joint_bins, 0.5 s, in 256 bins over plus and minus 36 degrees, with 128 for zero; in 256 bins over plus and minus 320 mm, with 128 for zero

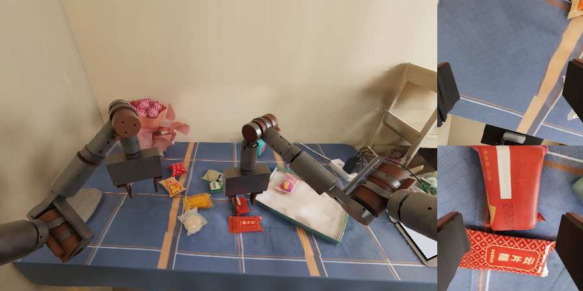R joints -28 90 54 -56 34 108 32, 632 -86 56, 0 0 -100, 20 -98 0, 58. L joints -136 -88 122 -97 -35 131 -79, 615 248 124, 0 0 -100, 34 -94 0, 72. Torso joints 426. Base. Camera 144 0 639, 82 0 -58, 1 -100 1

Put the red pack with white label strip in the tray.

124 128 128 135 125 119 128 192 128 128 128 128 128 128 128 255 128 128 128 128
